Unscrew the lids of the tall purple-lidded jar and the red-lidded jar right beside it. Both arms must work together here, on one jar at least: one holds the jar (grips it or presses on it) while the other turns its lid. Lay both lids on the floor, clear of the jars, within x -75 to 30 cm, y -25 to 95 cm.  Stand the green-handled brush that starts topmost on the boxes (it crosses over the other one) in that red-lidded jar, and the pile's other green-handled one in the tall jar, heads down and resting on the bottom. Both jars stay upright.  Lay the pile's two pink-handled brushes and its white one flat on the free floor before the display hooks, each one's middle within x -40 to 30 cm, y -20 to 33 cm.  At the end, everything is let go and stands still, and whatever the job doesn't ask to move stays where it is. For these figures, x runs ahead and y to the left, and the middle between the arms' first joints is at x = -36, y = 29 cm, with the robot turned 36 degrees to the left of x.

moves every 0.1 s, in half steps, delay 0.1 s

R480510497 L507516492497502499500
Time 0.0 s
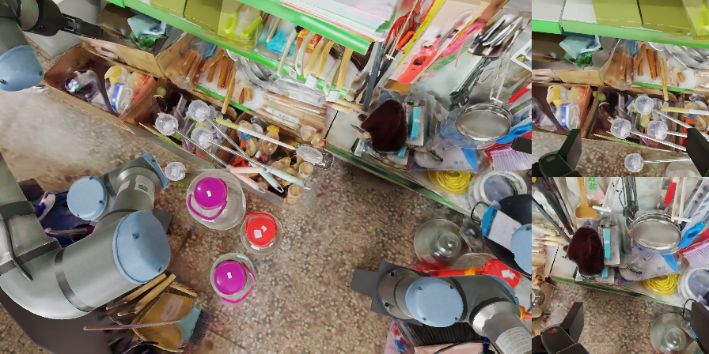C576 R650666308512588546597500474088 L394667385515588546595500469088

R460520494 L513532482495506498500
R410544485 L528570460486514496500
R376562480 L540598444481518494500
R345576477 L550620432476522493492
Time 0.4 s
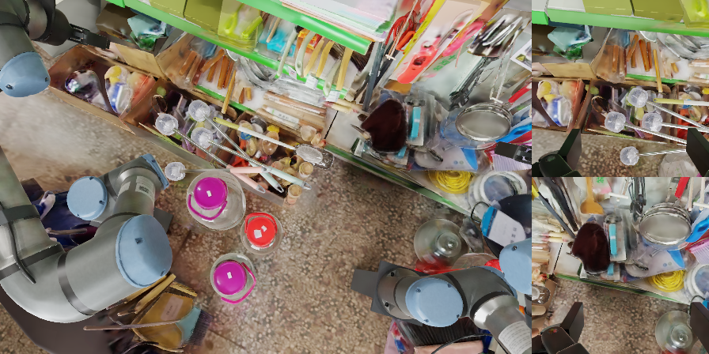C576 R636673306512588546597500474088 L398678379520590538593495463088

R342578476 L553624430476522493492
R337578476 L553626429474524494489
R339578475 L553628426476524493500
R337578476 L552626427476524493494
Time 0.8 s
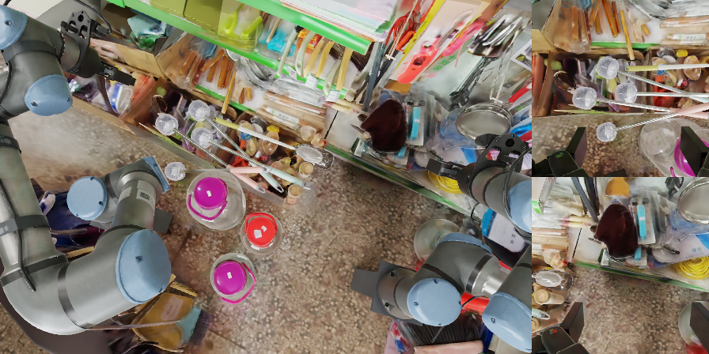C576 R607688301512588546597500474088 L408701366528594519586484451077

R339580475 L552626427475524491500
R337582476 L553626429473524492494
R337582476 L553628429474524494500
R337580476 L553628429476522493493
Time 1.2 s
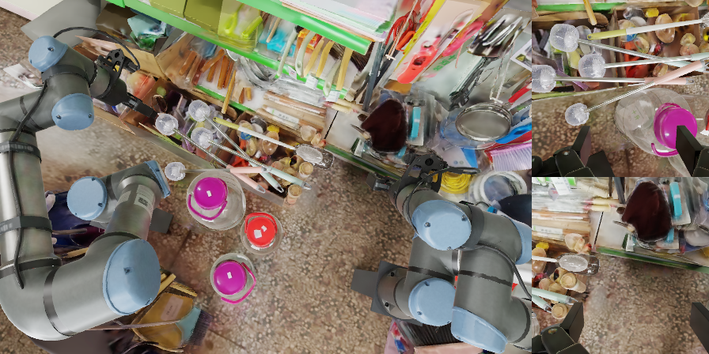C576 R577702297512588546597500474088 L418725352534594499577471443070

R340580477 L550626428476522493500
R340582477497496499500 L550626428475522491493
R339584480495492498500 L553626429476524493500
R341584483490488498500 L553626429476524493493
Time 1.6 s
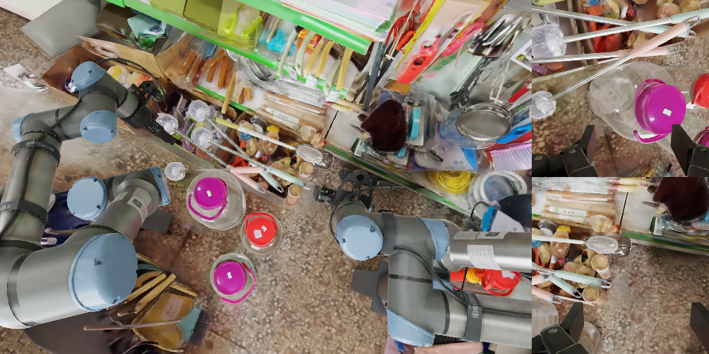C576 R547718293512588545597499476088 L427748339537590479566458438063

R340580486490486498500 L552624427476524493500
R344580488486482499500 L546614434476520493494
R345582490486478499500 L543602441478518493500
R348584495479472500500 L530572459484514495500
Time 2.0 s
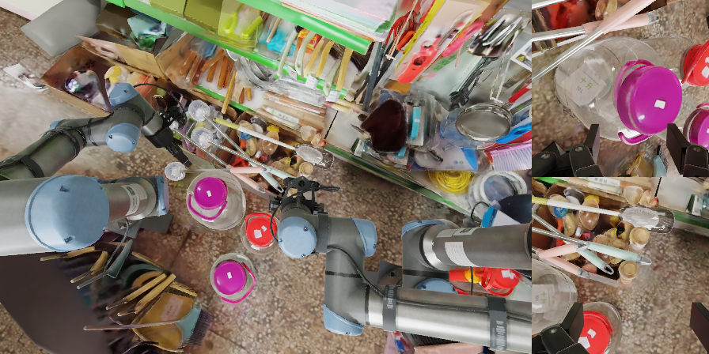C576 R518733291508592539599497487088 L436770327537584461556446437057

R350584499478470498500 L521548471489510497500
R350584503473464496500 L508520489
R351586505471460497500 L504508495
R354586508467456497500
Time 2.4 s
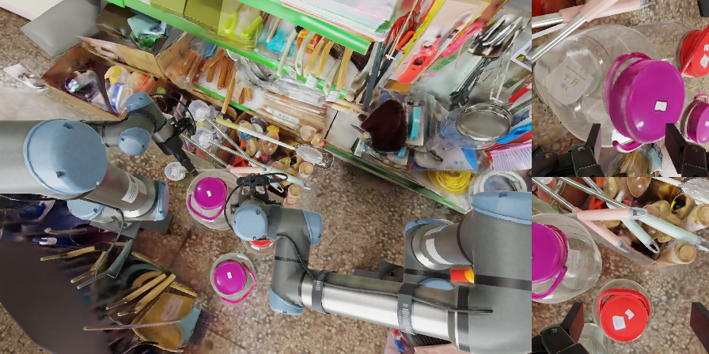C576 R490748291502597525599495510088 L438776323536582455552442437057

R355586510467456497500
R369576509470460498500
R381570507474464498500
R420550504481474499500
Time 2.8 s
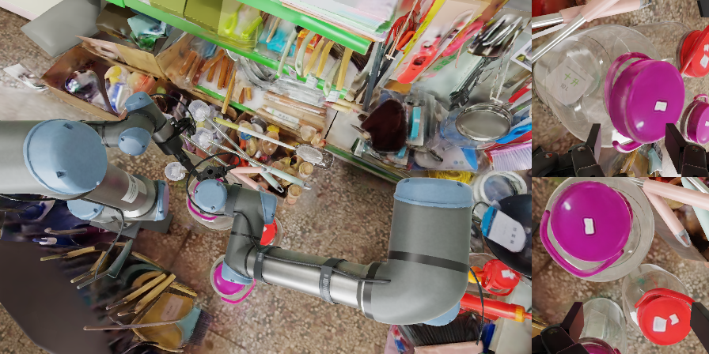C576 R466763292499600505593499536088 L438776323536582455552442437057

R447534503487482498500
R479514502495492498500
R489506501
hold
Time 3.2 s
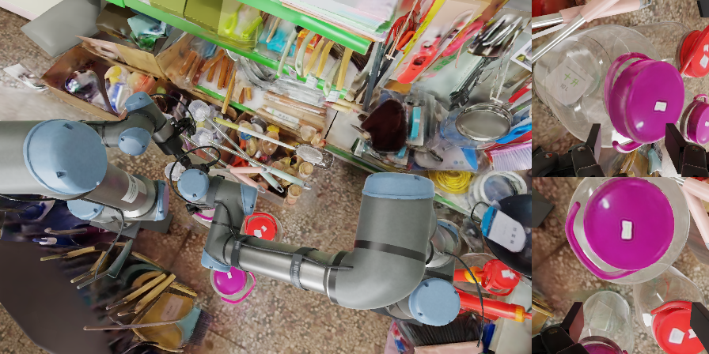C576 R459767293500600500590500543088 L438776323536582455552442437057

hold
R496522502 L497514504492500493500
R496544505 L494528506484500488500
R492590506 L485560515468500474500
R492620511 L482578521458500464500
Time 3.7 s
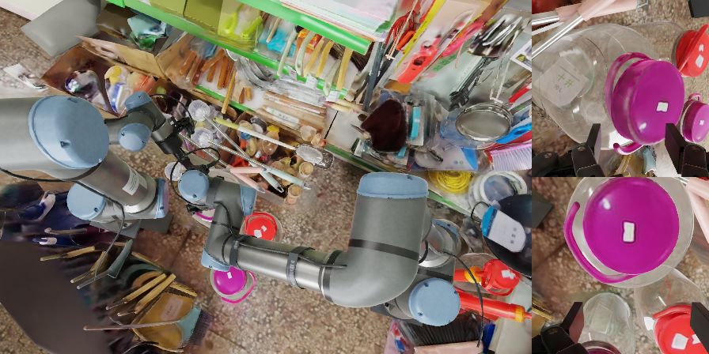C576 R458774293500600500590500543088 L437780324542575448547433442057

R495608507 L478594523450498457500
R498572505 L482594521450500457500
R498540501 L488602511460500467505
R501538502 L496610502471500475505
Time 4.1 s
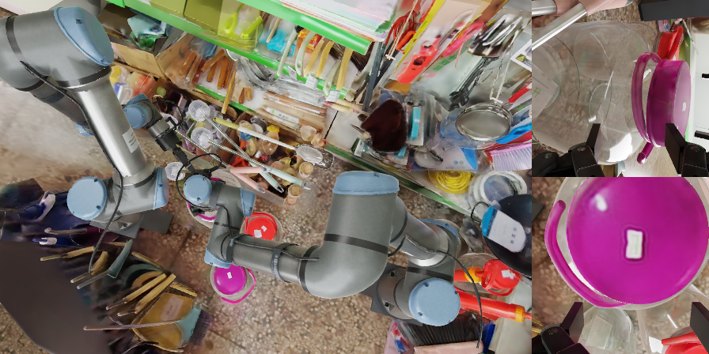C576 R457790294500600500590500543088 L434798329558542430526409468057

R501528502 L509584486485500490505
R503524501 L516554480493500495500
R498514505 L516520480
R497508511 L513508482
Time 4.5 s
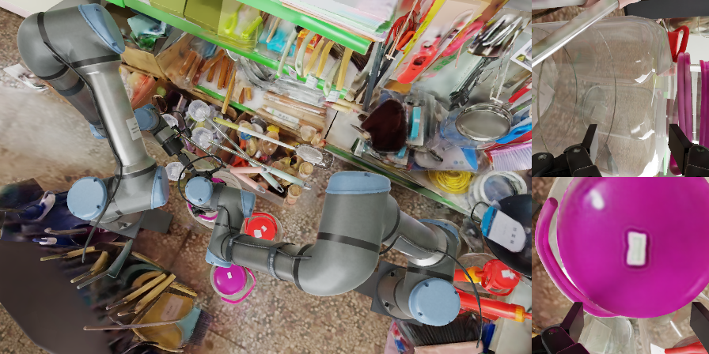C576 R457794294500600500590500543088 L436810326560534427522406474062

R493502513 L506500490
R497500511 L503500494
R498500505
R497500504
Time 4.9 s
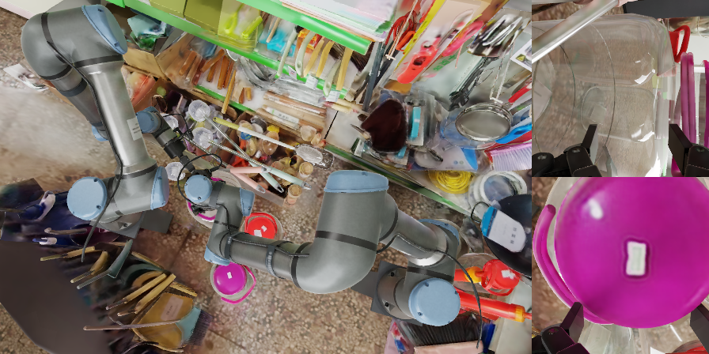C576 R457794296500600500590500543088 L437810325560534427522406474062

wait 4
R500500504500496500500
R500500504500492500500
R506500508501482502500
R507498510501474502500
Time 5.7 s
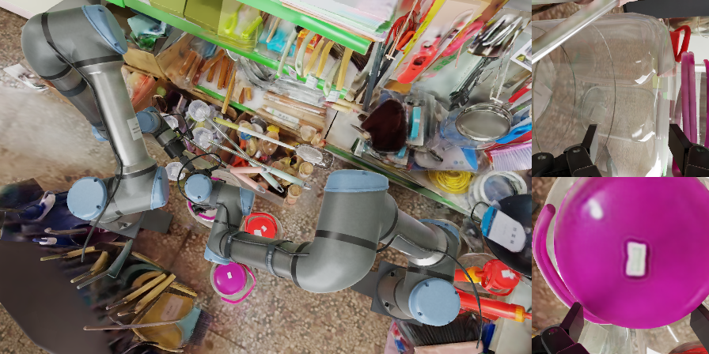C576 R457794296501600499588499548088 L437810325560534427522406474062

R510498510501468502500
R508496511501468502500
R507494512501466502500 L498500501
R508494514501464502500 L496500502
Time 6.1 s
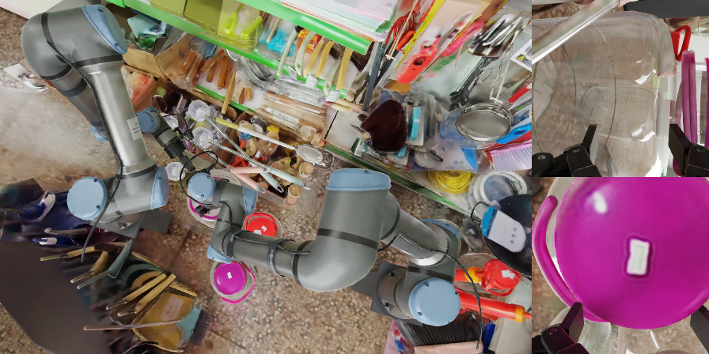C576 R460795298501600500576500565088 L437810325560534427522406474062

R509494518501456502500 L492498506
R513496520501450502500 L490498510
R513496525501440502500 L489482506502494499500
R511496526500434500500 L490468498503488501500
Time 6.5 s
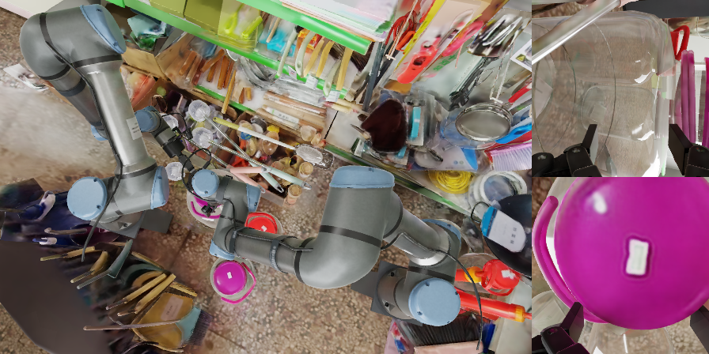C576 R462795301500600500553500585088 L435809326560534428522406474062

R509494529500430500500 L493448488503482501500
R505494531500430500500 L494440485500480500500
R502496533499430503500 L497436481500478500500
R499498532498428501500 L497440481500478500500
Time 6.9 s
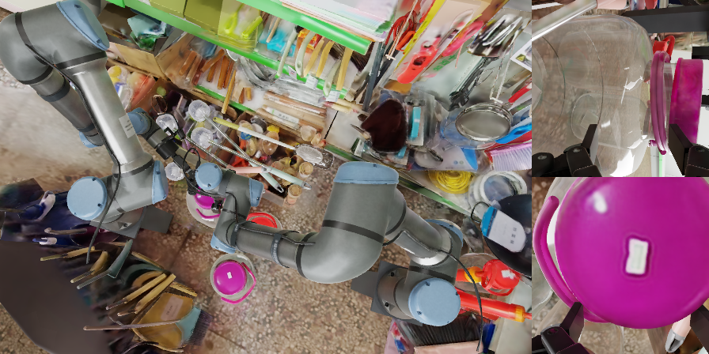C576 R464794307500600500510500599088 L434799323569534436525406477062

R495500530500432500500 L503454480500484500500
R492500527500434500500 L507466483500488500500
R493502524500446500500 L512480484500494500500
R493500520500454500500 L515486485
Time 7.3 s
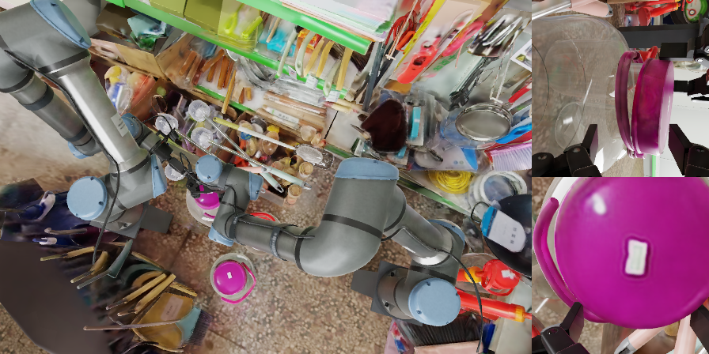C576 R463794312500600500468500595088 L435792319574534442527406479062

R502498512500476500500 L517492486
R512496509500490500500 L519496485
R512460505 L518498488503498501494
R504422503 L516498487503498501494
